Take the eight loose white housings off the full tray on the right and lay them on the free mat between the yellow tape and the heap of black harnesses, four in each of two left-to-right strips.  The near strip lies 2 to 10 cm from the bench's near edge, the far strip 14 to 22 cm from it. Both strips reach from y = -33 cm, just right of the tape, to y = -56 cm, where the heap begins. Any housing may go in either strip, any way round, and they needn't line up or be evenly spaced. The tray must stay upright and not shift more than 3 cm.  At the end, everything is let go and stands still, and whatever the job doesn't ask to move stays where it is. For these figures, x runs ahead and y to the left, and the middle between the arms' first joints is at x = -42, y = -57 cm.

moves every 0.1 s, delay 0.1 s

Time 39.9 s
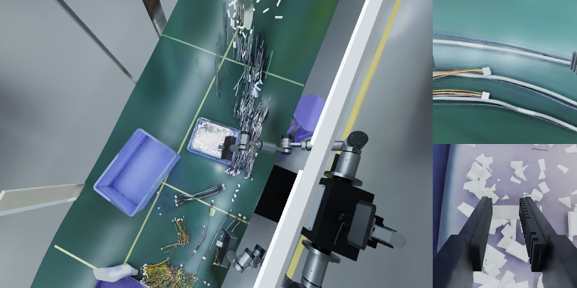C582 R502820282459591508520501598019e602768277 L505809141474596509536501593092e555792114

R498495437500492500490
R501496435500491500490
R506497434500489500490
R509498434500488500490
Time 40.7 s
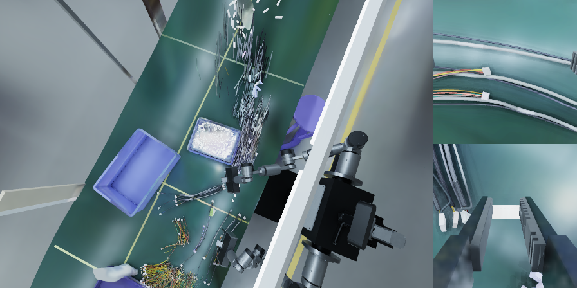C582 R507818232458591496491501600019e605766256 L505809141474596509536501593092e555792114

R538505444499488500490
R542505448499489500490
R546508451500490499490
R548509454500491499490e527518486
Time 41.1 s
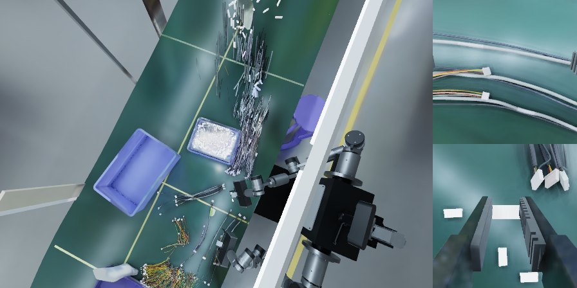C582 R526820206460591487472501596019e617773244 L505809141474596509536501593092e555792114

R549512457500492500490e528520491
R550516459500494500490
R544522467500497499490
R536526475
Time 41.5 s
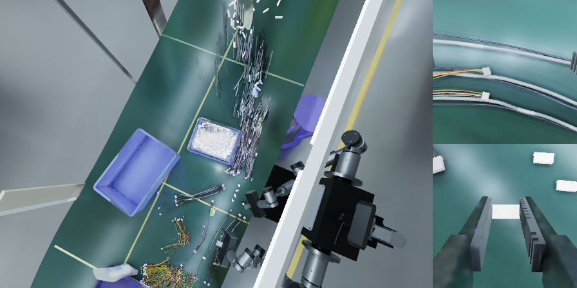C582 R546825188462591483462501592019e629780239 L505809141474596509536501593092e555792114

R519521486e511511505
R506515496e498508511
R500510501
R500509500
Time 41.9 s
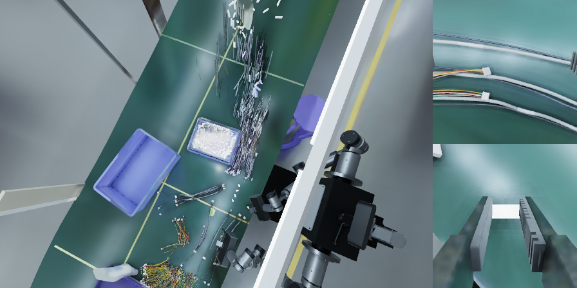C582 R553833183462591483461501592019e634784239 L505809141474596509536501593092e555792114

R500505500500500500514
R500501501500500500511e498502505
R500500500500500500506
hold
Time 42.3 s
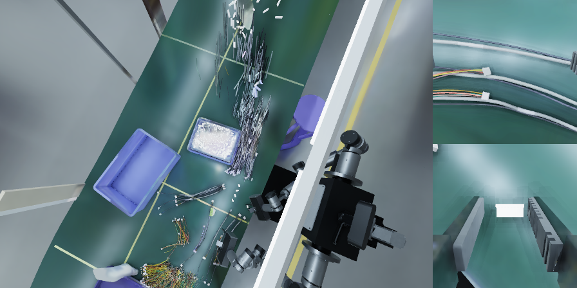C582 R554835182462591483461501592030e634784240 L505809141474596509536501593092e555792114

hold
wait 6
R499489502
R499478503500501500500
R493467518500504501500
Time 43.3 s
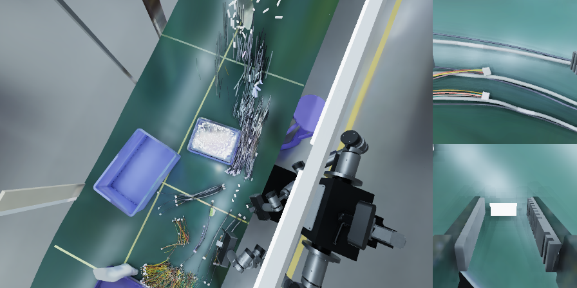C582 R553832184462591484462501592029e633784241 L505809141474596509536501593092e555792114

R487460532500505501500
R481469545500506500500e476499524
R478480555500508500500e475502533
R477487558500509500500
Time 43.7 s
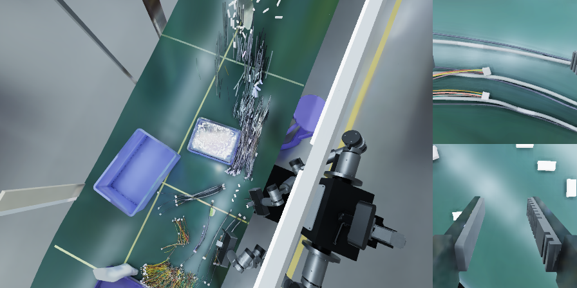C582 R547818198460591486469501595029e626783246 L505809141474596509536501593092e555792114

R476492561500509500500
R476496561500510500500
R476497561500511500500
R477499560500511500500
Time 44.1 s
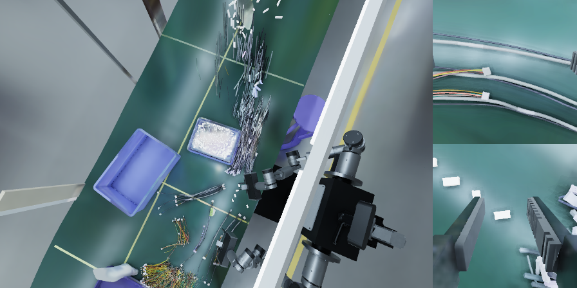C582 R537815224459591492484501599029e619784258 L505809141474596509536501593092e555792114

R476500561500511500500
R476501561500510500495
R476501561500510500495
R477502560501510500500
